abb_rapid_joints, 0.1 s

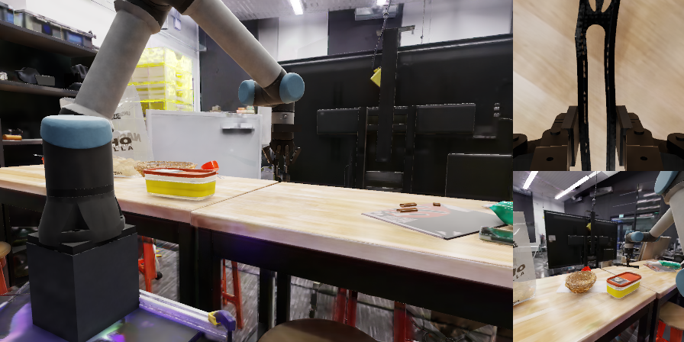R joints -211 -65 100 -125 -90 -245, 585 -189 83, -1 1 -100, -56 83 1, 22. Camera -383 -571 211, 89 44 -12, 44 -90 1
MoveAbsJ [-210.6,-64.7,99.9,-124.5,-89.9,-244.6], vmax, fine, tool0;
g_MoveTo 22.0;

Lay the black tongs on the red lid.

MoveAbsJ [-207.5,-74.9,105.9,-120.9,-90.0,-253.3], vmax, fine, tool0;
g_MoveTo 0.0;
